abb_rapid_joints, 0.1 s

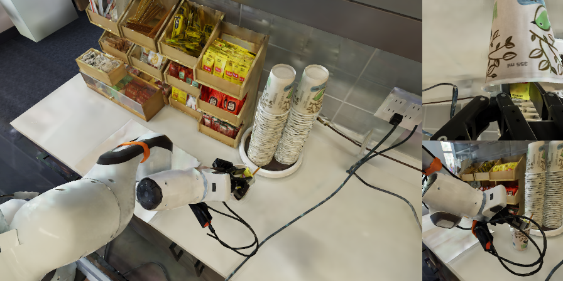R joints 82 -31 -110 -144 20 213 -45, 536 -345 114, 74 -32 -59, 40 91 1, 31. Camera 170 -472 836, 47 32 -82, 57 -83 0
MoveAbsJ [81.9,-31.2,-110.2,-144.2,20.4,213.3,-45.1], vmax, fine, tool0;
g_MoveTo 30.5;

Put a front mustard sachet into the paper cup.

g_MoveTo 30.1;
